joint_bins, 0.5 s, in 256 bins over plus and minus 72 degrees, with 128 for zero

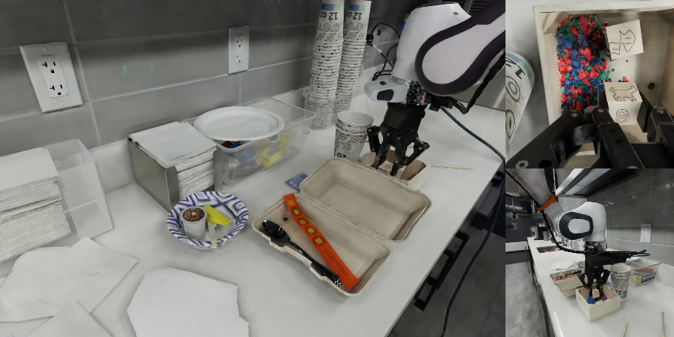R joints -37 5 17 -140 -2 144 -91, 448 -164 53, -3 1 -100, -95 31 3, 30. Camera 405 528 422, 44 -72 -53, -84 -54 4

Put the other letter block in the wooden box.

128 128 128 128 128 129 128 0
